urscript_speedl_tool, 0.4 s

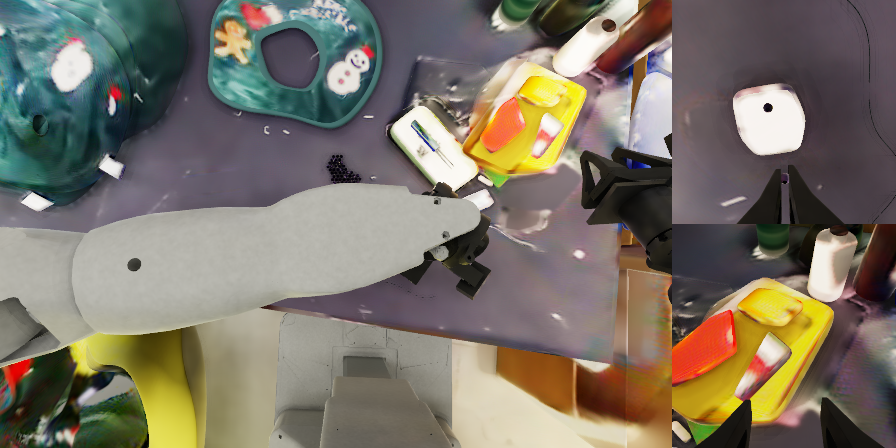R 353 458 147, -5 57 82, 100 0 6, 39. L 97 542 33, -1 100 -3, -60 -3 -80, 5. Camera 583, -2 99 12, 100 3 0

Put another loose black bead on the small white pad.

speedl(in_tool([0.000, 0.000, 0.000, 0.00, 0.00, 0.00]), a=5) # right
rq_move(141) # right
speedl(in_tool([0.035, -0.001, 0.011, -0.01, -0.01, 0.01]), a=5) # left
rq_move(255) # left
